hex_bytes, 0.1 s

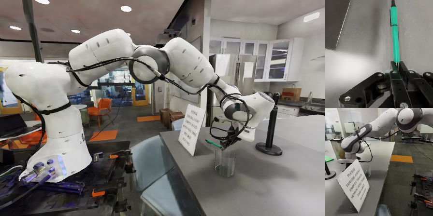R 325 366 648, -22 87 45, 90 -1 44, 9. Camera 397, 0 20 98, 100 2 0

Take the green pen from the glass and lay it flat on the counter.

800800800800800800FFF
